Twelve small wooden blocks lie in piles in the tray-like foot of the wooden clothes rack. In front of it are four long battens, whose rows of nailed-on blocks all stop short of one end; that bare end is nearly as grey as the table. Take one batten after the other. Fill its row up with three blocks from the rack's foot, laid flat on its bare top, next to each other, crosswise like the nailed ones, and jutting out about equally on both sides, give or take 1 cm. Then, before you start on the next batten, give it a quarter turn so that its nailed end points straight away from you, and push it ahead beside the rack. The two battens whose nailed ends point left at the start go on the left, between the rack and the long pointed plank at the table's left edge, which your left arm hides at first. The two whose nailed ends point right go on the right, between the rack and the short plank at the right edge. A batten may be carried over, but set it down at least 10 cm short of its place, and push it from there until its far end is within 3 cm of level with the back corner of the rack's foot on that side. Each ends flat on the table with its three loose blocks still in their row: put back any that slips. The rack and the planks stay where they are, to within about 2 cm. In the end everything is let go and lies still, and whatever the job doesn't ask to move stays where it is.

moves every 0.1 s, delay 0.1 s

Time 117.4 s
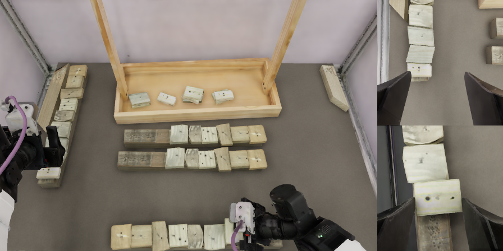C559 R528701289422562510510497599066 L405670336503565576600497498080

R502507492496499499490
R502506492496499499490
R502504493497499499490
R500499497
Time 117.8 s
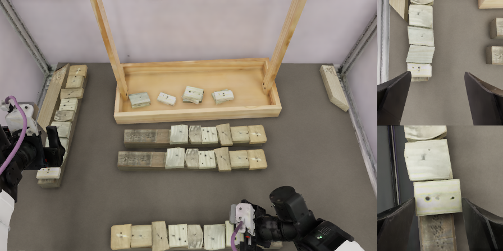C559 R528703288423563509510499599066 L405670336503565576600497498080

R499497500
R499497501
R498496501
R498496502
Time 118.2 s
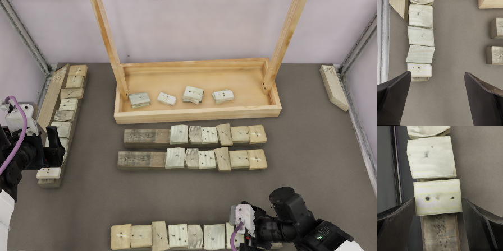C559 R529704287423563507510501600066 L405670336503565576600497498080

R498496503
R498496503
R498496503
R498496503
R499496503
R499498502
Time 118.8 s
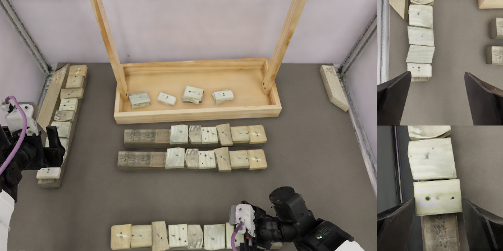C559 R528703287423563507510500600066 L405670336503565576600497498080

hold
hold
hold
R500500500500500500522
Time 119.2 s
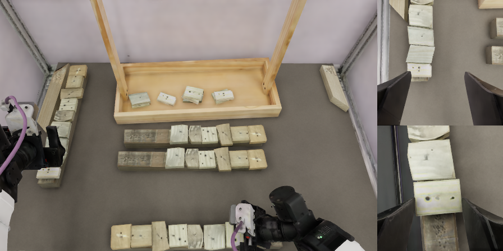C559 R528703287422563507510500600066 L405670336503565576600497498080

R500500501500500500522
R500500500500500500521
hold
hold
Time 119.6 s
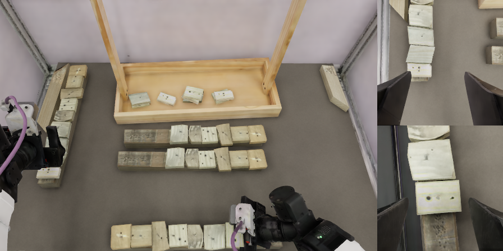C559 R528703287422563507510500600086 L405670336503565576600497498080

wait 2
R500497501502500501500
R499495502503500502500
R500490501501500501500
R501486500499500500500
R501472505499502499500
R502462508498503498500
